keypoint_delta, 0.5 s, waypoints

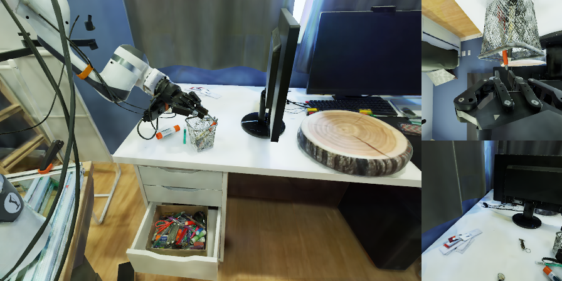R -29 350 654, 84 39 -39, 42 -1 91, 25. Camera 500, 0 58 82, 100 0 0

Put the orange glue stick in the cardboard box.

R454421490501553561476554579
